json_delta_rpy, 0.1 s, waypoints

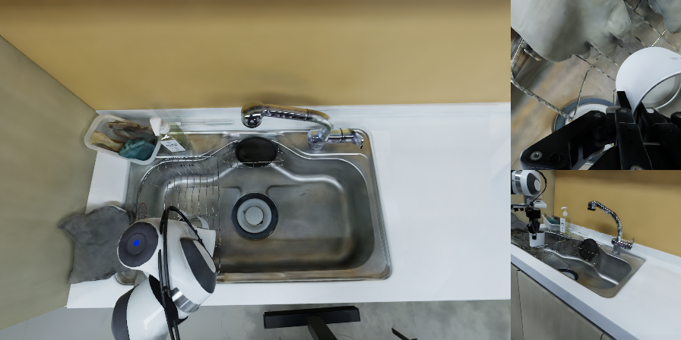R 576 472 17, -1 -3 -100, 81 59 -3, 6. Camera 582 301 736, 28 -2 -96, -5 -100 0

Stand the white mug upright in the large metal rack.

{"arm": {"position": {"x": 6.9, "y": 9.0, "z": -40.1}, "rotation": {"roll": 1.7, "pitch": -0.8, "yaw": -0.9}, "grip": 0.00}}
